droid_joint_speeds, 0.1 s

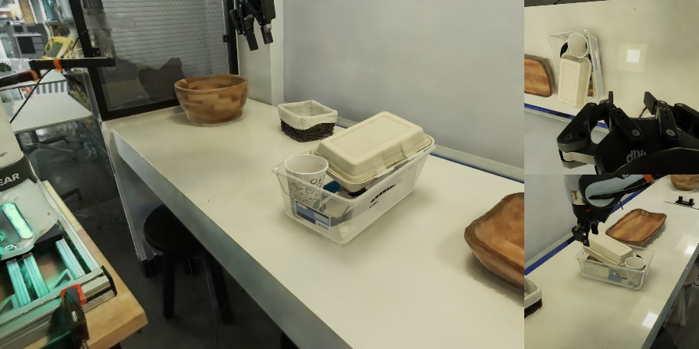R joints 1 0 -2 -119 -21 122 12, 563 -82 329, 5 -30 -95, 7 95 -30, 57. Camera 19 -694 407, 58 67 -46, 74 -67 -5

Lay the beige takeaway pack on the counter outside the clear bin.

[0.04, 0.40, -0.01, 0.27, -0.49, -0.06, 0.45, 0.42]
